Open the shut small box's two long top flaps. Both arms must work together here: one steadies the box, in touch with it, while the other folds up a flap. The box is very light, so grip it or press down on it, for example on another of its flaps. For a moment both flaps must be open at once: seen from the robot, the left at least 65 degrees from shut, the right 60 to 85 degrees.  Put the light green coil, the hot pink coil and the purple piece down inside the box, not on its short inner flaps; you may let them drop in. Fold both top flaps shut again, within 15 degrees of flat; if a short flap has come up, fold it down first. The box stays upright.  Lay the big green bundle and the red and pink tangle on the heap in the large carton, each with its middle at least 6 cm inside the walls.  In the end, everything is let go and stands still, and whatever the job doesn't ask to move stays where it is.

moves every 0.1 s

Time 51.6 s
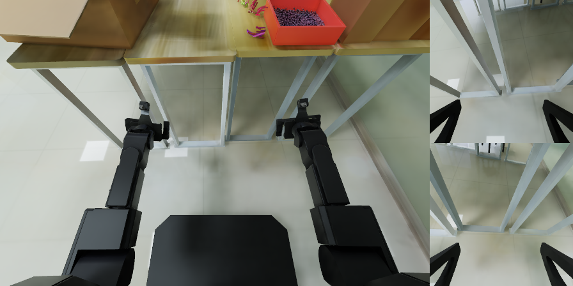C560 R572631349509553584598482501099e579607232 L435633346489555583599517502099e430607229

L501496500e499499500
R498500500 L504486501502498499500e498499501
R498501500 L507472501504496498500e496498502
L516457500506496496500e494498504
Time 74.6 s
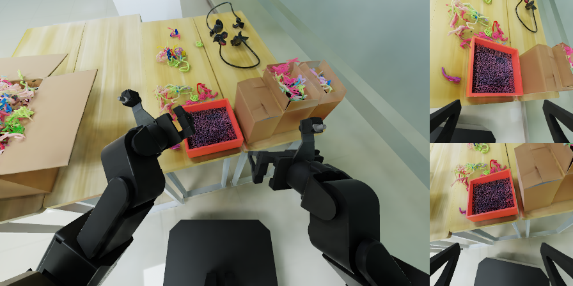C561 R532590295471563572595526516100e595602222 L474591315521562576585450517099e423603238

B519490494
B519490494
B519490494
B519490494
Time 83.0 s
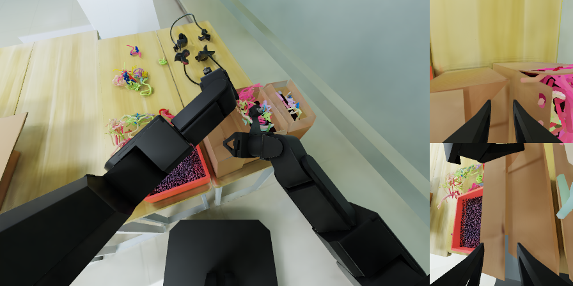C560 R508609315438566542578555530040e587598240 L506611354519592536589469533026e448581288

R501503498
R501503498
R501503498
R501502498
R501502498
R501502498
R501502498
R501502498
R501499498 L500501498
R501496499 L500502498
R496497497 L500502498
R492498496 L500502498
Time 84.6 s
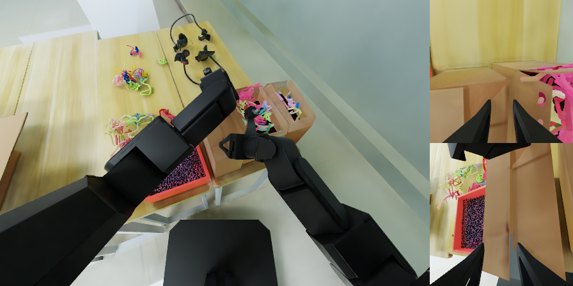C560 R505609314439567543579554528040e584600240 L506611353519591536589468533026e448581287

R492492495 L500502499e496497502
R490487495
R487479494
R484473495503498502500
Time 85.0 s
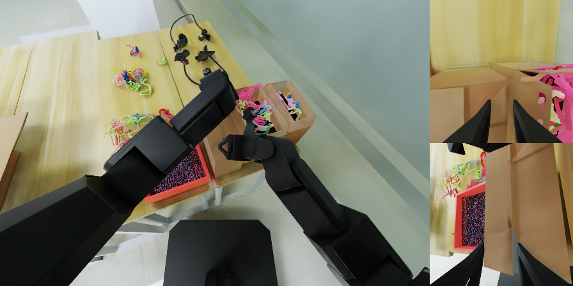C560 R504609312441570540580554525040e582600240 L506611353520591536589468533026e448581287

R480469495506499506500
R479465496509501509500
R479469493509503512500
R481476489508504514500
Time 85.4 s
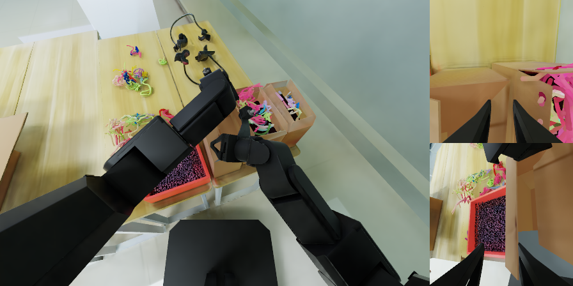C560 R497603310436561547576560525040e577602237 L506611353520591536589468533026e448581287

R482484488506504513500
R481485490506505512500
R481488493505503508500
R480494493503501505500
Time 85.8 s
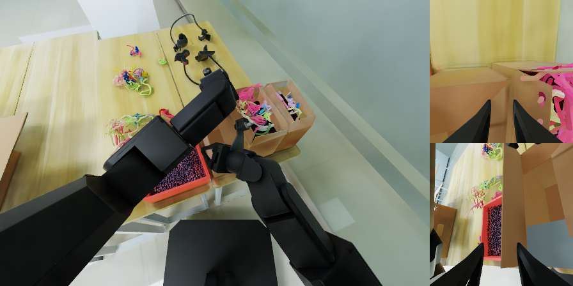C560 R491602305433551554570568523040e572604227 L506611353520591536589468533026e448581288

R496487501503499502500
R510481506501498500500
R521477513507500493493
R527473520515502487493
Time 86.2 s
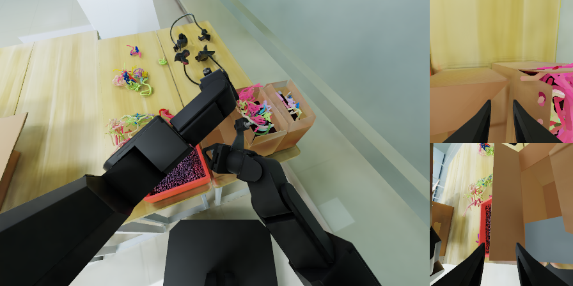C560 R494602306436555554574563523035e572604228 L506611353520591536589468533026e448581288

R522480517519501483486
R513487510519500481490
R509493506518500480484
R509494508518500480490
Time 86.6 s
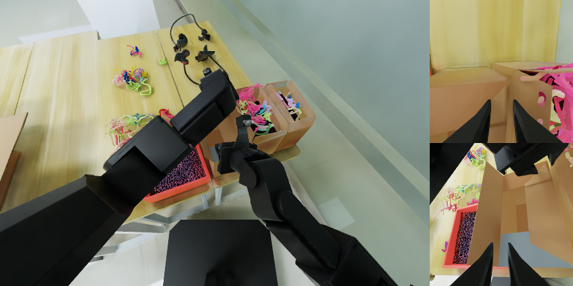C560 R500601309454557568589533532015e576603232 L506611353520591536589468533026e448581288

R509497509516500481490
R509500510514500482500
R507498509511499487492
R506496508509499491500
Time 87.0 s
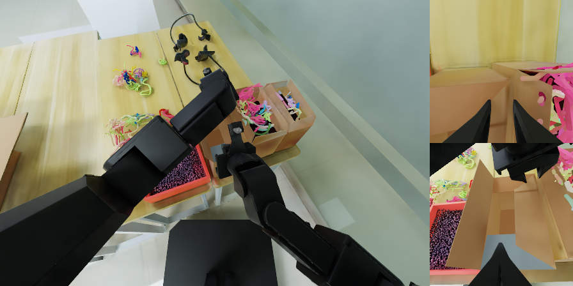C560 R503603310467555576594510533000e578602234 L506611353520591536589468533026e448581288

R505492508507500494500
R502492506504499498500
R502489507504499499500
R502489507504499499500
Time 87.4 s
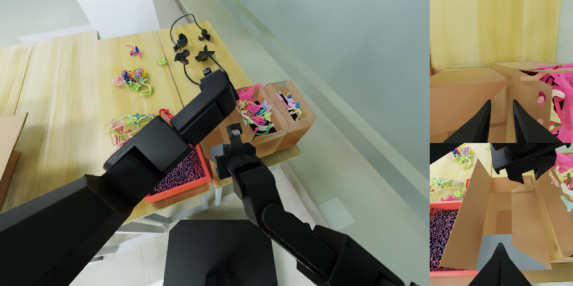C560 R503604310469555578594506533000e578602234 L506611353520591536589468533026e448581288

R502489507504499500500
R502489507504499500500
R502491506503500499500
R501494503
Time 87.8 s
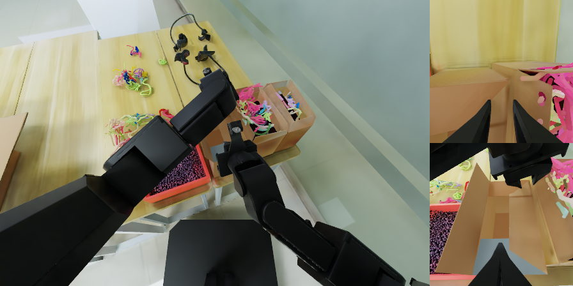C560 R504602312470554579594504534000e579602236 L506611353520591536589468533026e448581288

R499496501
R500497500
R500498500
R500498500
R500498500
R500498500
R500498500
R500498500
hold
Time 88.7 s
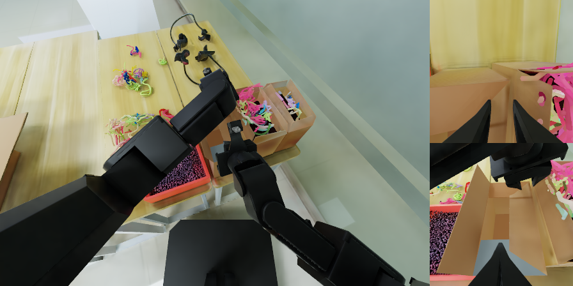C560 R504602312469553579594504534000e579602236 L506611353520591536589468533026e448581288

hold
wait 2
R496508502500501500500
R492516503500503500500
R490524502498504500500
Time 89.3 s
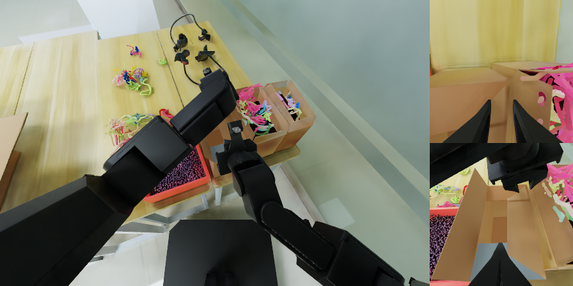C560 R504603314471550582595503531000e578602236 L506611353520591536589468533026e448581288

R486528500497504500500
R489525496496502500500
R493524492496501500500
R496521491496500500500
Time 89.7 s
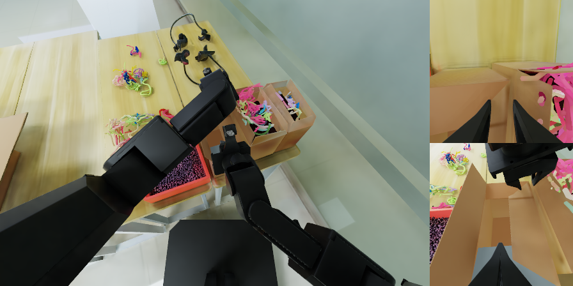C560 R502607315474549583596503529000e575603235 L506611353520591536589468533026e448581288

R497522491495500500500
R498520492496500500500
R499521491496500500500
R499518491496500500500
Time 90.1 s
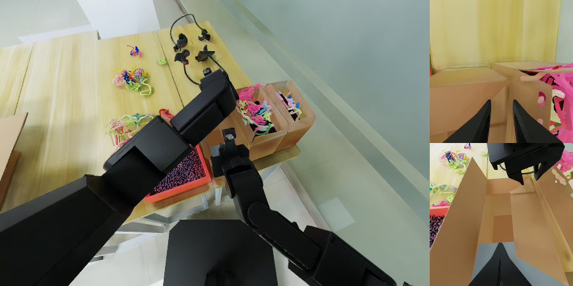C560 R501610314473549583596504529000e575603234 L506611353520591536589468533026e448581288

R499516492495500499500
R499514494496501499500 L500500502
R499513495497501500500 L500498503
R498512494496500500500 L499491501500501501500
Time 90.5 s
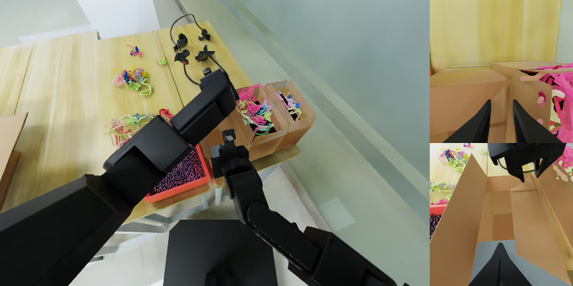C560 R502611314473550583596503529000e575603233 L506611353520592535589468533026e447580288

R499512493496500500500 L497484499500502501500
R499509495 L492480493502505499500
R500508496 L488477488504506498500
R500508497 L490479482505504493514e471502492
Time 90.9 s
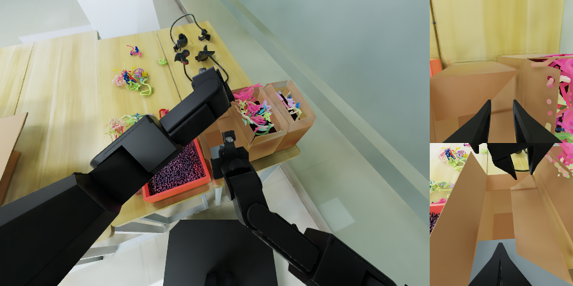C560 R501611313473550582596504529000e575603233 L502608348523592532590467530029e441580287

R499508496 L497487475504504489514e476512481
R499507496 L501494476503503489517
R499507496 L502496481503501489510
R500507497 L505499496503500493507
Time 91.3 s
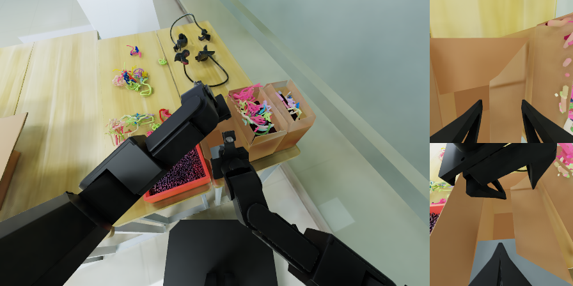C560 R501611313473550582596504529000e575603232 L502611337535589531586457527048e435586278

R500507497 L507503504503500497500
R500507497 L509504510503499499500
R500507497 L512505509
R500507497 L509495505
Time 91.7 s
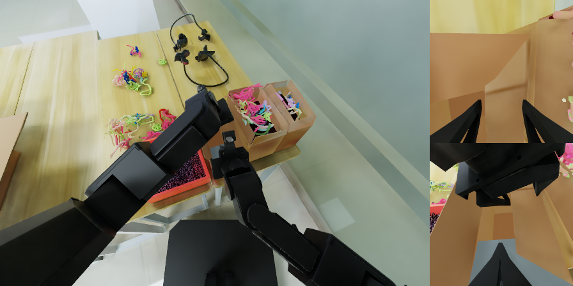C560 R501611313473550582596504529000e575603232 L505615338535588532586456526049e438588276

R500507497 L503482505
R500507497 L501472508502499499493
R500507497 L502466511505500499493
R500507497 L505462514507501499488
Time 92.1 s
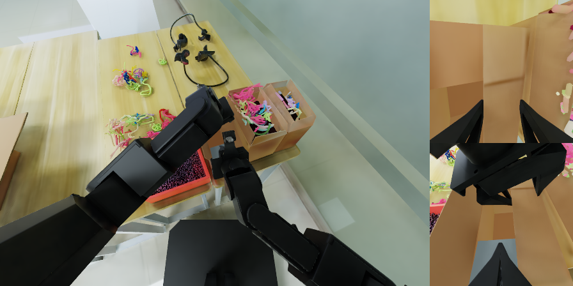C560 R501611313473550582596504528000e575603232 L505611337536589528585456529041e438587278

R500507497 L507464513506501499492
R500507497 L512467514506501500488
R500507497 L516469515507501500492
R500507497 L519473513506501500489
